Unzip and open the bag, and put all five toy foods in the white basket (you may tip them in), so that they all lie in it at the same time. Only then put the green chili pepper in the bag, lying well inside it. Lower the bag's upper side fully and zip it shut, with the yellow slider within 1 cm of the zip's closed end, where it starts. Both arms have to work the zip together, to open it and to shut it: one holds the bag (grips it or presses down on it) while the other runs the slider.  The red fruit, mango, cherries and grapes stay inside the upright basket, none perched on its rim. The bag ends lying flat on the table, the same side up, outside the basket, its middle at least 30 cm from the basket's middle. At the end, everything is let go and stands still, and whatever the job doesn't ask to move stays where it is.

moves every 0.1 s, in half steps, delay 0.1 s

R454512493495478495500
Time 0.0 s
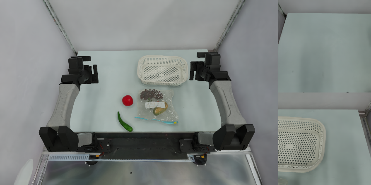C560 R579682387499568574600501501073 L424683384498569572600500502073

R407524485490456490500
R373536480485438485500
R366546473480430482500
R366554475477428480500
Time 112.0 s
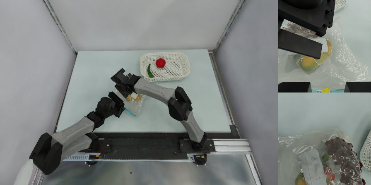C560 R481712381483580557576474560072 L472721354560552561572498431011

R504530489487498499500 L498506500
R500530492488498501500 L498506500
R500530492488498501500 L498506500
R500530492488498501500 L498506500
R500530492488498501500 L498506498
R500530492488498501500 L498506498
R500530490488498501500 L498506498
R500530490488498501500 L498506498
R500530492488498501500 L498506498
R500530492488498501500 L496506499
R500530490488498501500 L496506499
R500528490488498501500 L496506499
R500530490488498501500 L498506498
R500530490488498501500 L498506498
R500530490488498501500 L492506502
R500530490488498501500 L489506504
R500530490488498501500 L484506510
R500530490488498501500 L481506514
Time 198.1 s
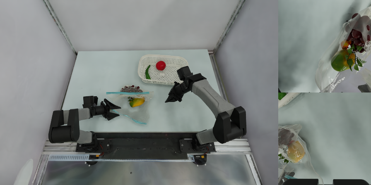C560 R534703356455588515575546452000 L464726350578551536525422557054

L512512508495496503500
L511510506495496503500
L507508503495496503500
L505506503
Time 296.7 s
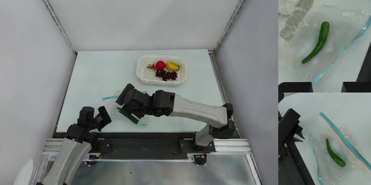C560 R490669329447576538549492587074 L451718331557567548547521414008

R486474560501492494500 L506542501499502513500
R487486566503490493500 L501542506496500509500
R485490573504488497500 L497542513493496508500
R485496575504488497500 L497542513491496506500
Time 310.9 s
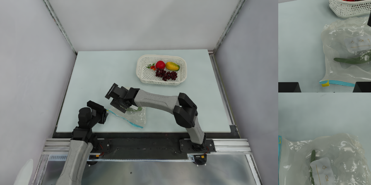C560 R474713358467584544552477582074 L443723347537551578591499458026

R514528499496502493500
R514528499496502493500
R514528499496502493500
R514528499496502493500
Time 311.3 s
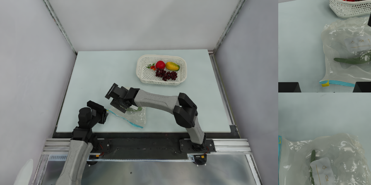C560 R474713358467584544552477582074 L443723347537551578591499458026

R514528499496502493500
R514528499496502493500
R514528499496502493500
R512528499496502493500
R514528499496502493500
R514528499496502493500
R514528499496502493500 L501500504500502500496
R514528499496502493500 L504500507
R514528499496502493500 L504502509
R514528499496502493500 L504502509
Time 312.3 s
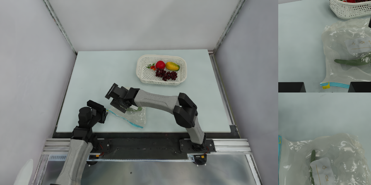C560 R474713358467584544552477582074 L443722348537550578591499458021

R514528499496502493500 L504504509
R514528499496502493500 L504502507
R514528499496502493500 L501502504
R514528499496502493500
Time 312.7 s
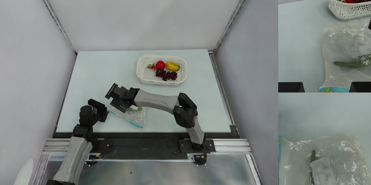C560 R474713358467584544552477582074 L444723349538551578590499457021

R514528499496502493500 L498500502500498500495
R514528499496502493500 L500500502500498500495
R514528499496502493500 L499500504500498500492
R514528499496502493500
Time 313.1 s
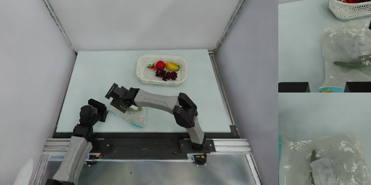C560 R474713358467584544552477582074 L444723350537551578590499457014

R514528499496502493500 L500500502500500500495
R514528499496502493500
R512528499496502493500
R512528499496502493500
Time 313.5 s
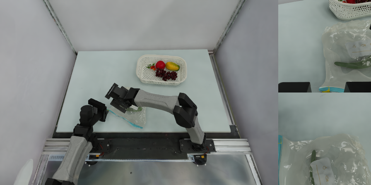C560 R474713358467584544553477582074 L444723350537551578591499458012

R512526499496500493500
R512528499496500493500 L500502500500500500495
R512528499496500493500
R512526498496502493500
R512528498496502493500
R512528499496500493500
R512526499496500493500
R512526499496500493500
R512528498496500493500
R512528498496500493500
R512528498496500493500
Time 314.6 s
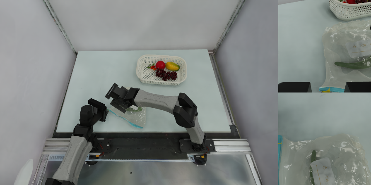C560 R474713358467584544553477582074 L444723350537550578591499458012

R512526498496500493500
R512526498496500493500
R512526498496500493500
R512526498496500493500
R512526498496500493500
R512526498496500493500
R512526498496500493500
R512526498496500493500
R512526498496500493500 L507500496
R512526498496500493500 L512500491
R512526498496500493500 L518500488
R512526498496500493500 L525500484
R512526498496500493500 L533500481497504495490
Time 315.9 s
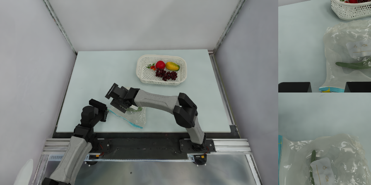C560 R474713358468584544553477582074 L444722350533550580592503460012

R512526498496500493500 L542500477494508493490
R512526498496500493500 L551502473494512489490
R512526498496500493500 L559502469493516487490
R509528496497500495500 L562502466493520485490
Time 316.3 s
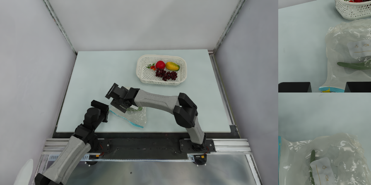C560 R475713358469584545553476581074 L445722349526550583594507466012

R507528496495500495500 L564502464491524486490
R505528495495500495500 L564502464490526484490
R503528495495500495500 L561502469490528484490
R503528495495498495500 L563502468490530484490
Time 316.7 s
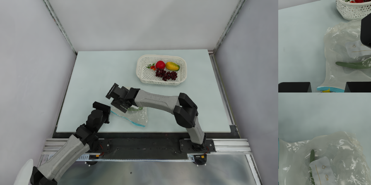C560 R476713358469584545553476581074 L447722348524549584595508468012

R503526495495498497500 L564502466488530484490
R503526495495498497500 L568502465488530484490
R503528495495500497500 L566502466488530484490
R503528495495500495500 L562504466488530484490
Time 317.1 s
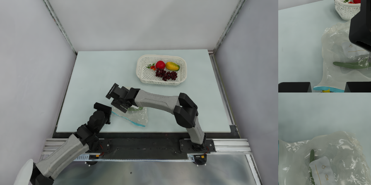C560 R476713358469584545553476581074 L449722347524548584595508468012

R501528496495498495500 L559502469488532484490
R501526496495498497500 L555502472487530486490
R501528496495498495500 L553502472487530486490
R503528495495500495500 L538502478490522490490
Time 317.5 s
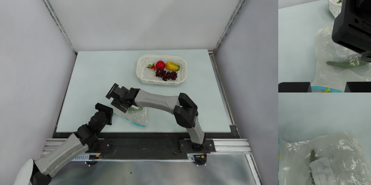C560 R476713358469584545553476581074 L452722345530548582593505463012

R503528495495500495500 L533502481490520492490
R504528497495500495500 L533502481490520492490
R504528497495500495500 L533502481490520492490
R504526497495498495500 L533502481490520492490
R504528497495498495500 L533502481490520492490
R503528495495500495500 L533502481490520492490
R503526495495500495500 L531502481490520492490
R504528497495500495500 L533502481490520492490
R504528497495498495500 L533502481490520492490
R503526495495498495500 L531502481490518492490
R503532495495500495500 L531502481490518492490
R504536497495500495500 L533502481490520492490
R504534497495500495500 L531502481490518492490
R503534495495498495500 L531502481490518492490
R503536495495498495500 L531502481490518492490
R503534495495500495500 L531502481490518492490
R503536495495500495500 L531502481490518492490
R504534497495500495500 L531502481490518492490
R504534497495498495500 L531502481490518492490
R503536495495498495500 L531502481490518492490
R503536495495500495500 L533502481490520492490
R503536495495500495500 L531502481490518492490
R503534495495500495500 L531502481490518492490
R504534497495500495500 L531502481490518492490
R504534497495498495500 L531502481490518492490
R504534497495498495500 L538502478490522490490
R503534495495500495500 L546502474488524490490
R503534495495500495500 L551502471487526488490
R503534495495500495500 L557502468485528489490
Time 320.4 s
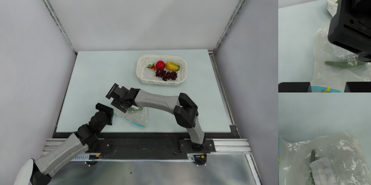C560 R476713358469583545553476581074 L453722345530549582593505463012

R503534495495500495500 L566504462485528487490
R503534495495500495500 L573504458485528487490
R503534495493498495500 L580504454485530485490
R503536493493498495500 L586502451482530481490
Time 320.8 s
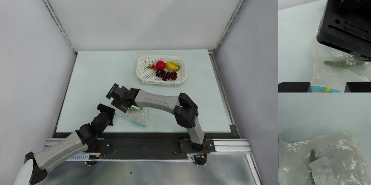C560 R476713358469583546553475581074 L456722344530548582592508462012

R503536493493498495500 L580502452482526483490
R503534495493500495500 L565502460485518487490
R503534493493500495500 L569502457485520487490
R501534494493500495500 L567502457483522485490
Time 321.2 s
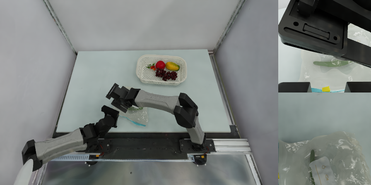C560 R476713358469583546553474581073 L461722342531548582592507461012

R501536494493500495500 L567502457483524485490
R501536494491498496500 L561502461480524484490
R500536492491498496500 L561502461481526486490
R500536492491498496500 L563502458481526486490
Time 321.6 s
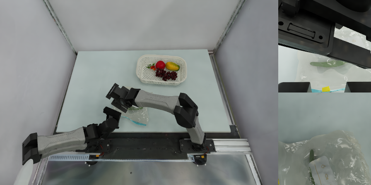C560 R476713359470583547553474581073 L463722341530547583592507462012

R500536492491498496500 L567502457481526486490
R501536494491498496500 L567502457481526486490
R500536492491498496500 L561502459479526486490
R500536492491498498500 L557502461479526486490
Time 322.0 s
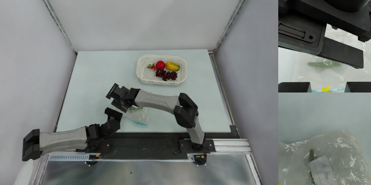C560 R476713359470583547553474581073 L465722340530546583592508462012

R498536492491498498500 L555502462479526486490
R500536492491498496500 L553502462479526486490
R500536492491498496500 L551502463479526486490
R498534492491498496500 L550502465479526488490
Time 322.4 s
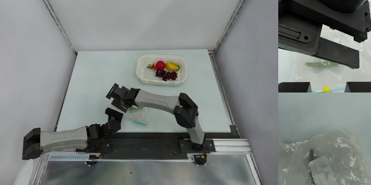C560 R476713359469583547553474581073 L466722340531546583592506462012

R500536492491498496500 L548502465481526488490
R498534492491498496500 L546502466481524488490
R500536492491498496500 L544502466481524490490
R500536492491498496500 L544502466481524490490
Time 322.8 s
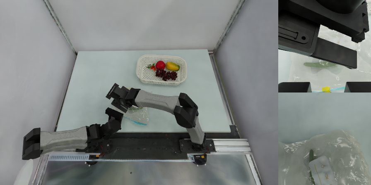C560 R476713359469583547553474581073 L467722339532547582592505461012

R500536492491498496500 L542502469481522490490
R500536492491500496500 L542502469481522490490
R500536492491500496500 L540502469481522490490
R498534492491498496500 L539502469484522491490
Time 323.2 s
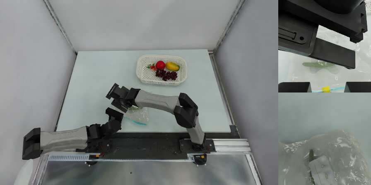C560 R476713359469583547553474581073 L467722339533547582592504460012

R500534492491498496500 L537502470484522491490
R500536492491498496500 L535502472484520491490
R501536494491500496500 L533502473486520491490
R501536494493500495500 L532502475486518493490
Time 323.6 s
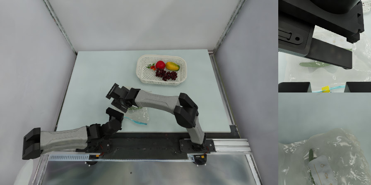C560 R476713358469583546553474581073 L469722338535548580591503458012

R501536494493500495500 L528502478489516494490
R501536494493500495500 L524500479491516494490
R501536494493500495500 L524500479491516494490
R501536494493500495500 L524502479491514494490
